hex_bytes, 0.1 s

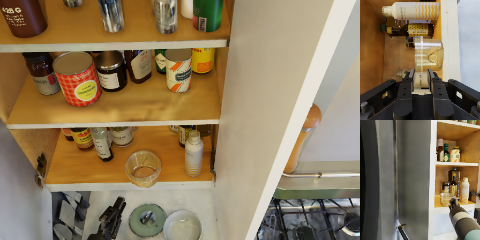R -190 865 421, 33 0 94, 0 100 0, 22. Camera 1478, -1 75 66, 100 2 0

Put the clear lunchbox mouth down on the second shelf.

81880185D800800800BDF
